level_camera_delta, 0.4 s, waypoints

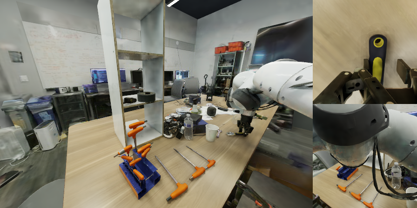R 697 483 753, 1 100 -1, -5 -1 -100, 49. Camera 501, 0 28 96, 100 1 0

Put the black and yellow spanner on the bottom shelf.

R501506509501502501451
